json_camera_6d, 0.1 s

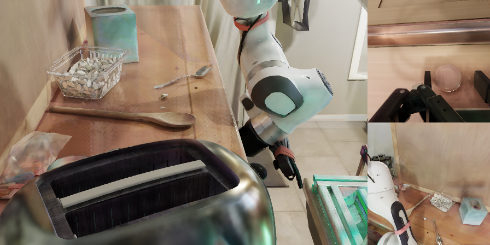R 66 116 1105, -65 59 48, -12 54 -83, 56. Camera 702, 0 -89 -45
{"arm": {"position": [0.066, 0.116, 1.105], "rotation": [0.752, 0.598, 0.275, -0.123, 0.538, -0.834], "gripper": 0.056}}

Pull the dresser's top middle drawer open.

{"arm": {"position": [0.065, 0.116, 1.114], "rotation": [0.746, 0.604, 0.281, -0.131, 0.546, -0.827], "gripper": 0.016}}
